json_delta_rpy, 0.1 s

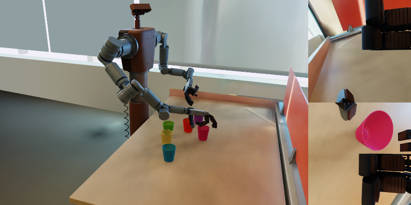R 545 -222 89, 0 -15 -99, -100 -3 1, 113, tips -76 -53 120, -109 -179 111, -87 -195 105, -14 -82 62, 6 -92 53. L 362 368 87, 83 32 -46, 31 -95 -11, 146, tips -81 47 121, -118 210 87, -92 222 82, -12 83 61, 8 92 53. Base. Head -31 54. Camera 893 -1813 842, -37 87 -34, 92 39 0

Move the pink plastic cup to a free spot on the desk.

{"right": {"position": {"x": 1.0, "y": 0.6, "z": -5.6}, "grip": 0.80}}
